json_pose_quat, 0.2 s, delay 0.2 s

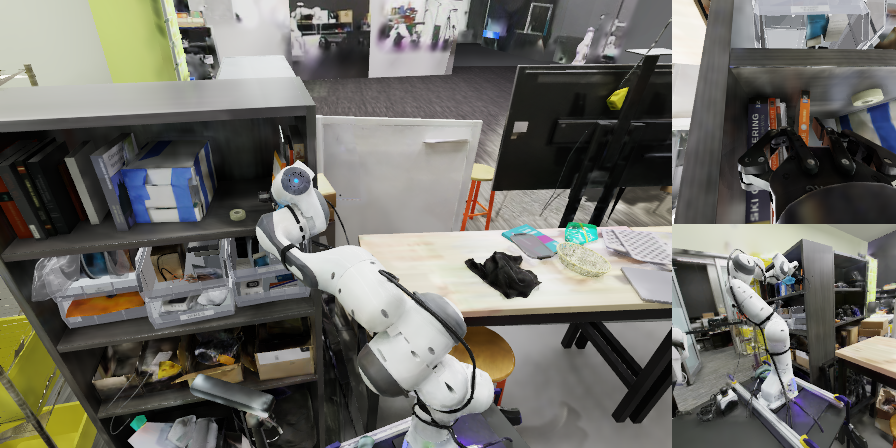R 583 246 563, 82 -6 -57, 12 99 8, 39. Camera -451 469 1129, 78 -32 -54, -37 -93 0
{"arm": {"position": [0.583, 0.246, 0.563], "rotation": [0.465, 0.074, 0.882, 0.007], "gripper": 0.039}}

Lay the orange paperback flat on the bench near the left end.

{"arm": {"position": [0.582, 0.247, 0.562], "rotation": [0.460, 0.074, 0.885, 0.007], "gripper": 0.000}}
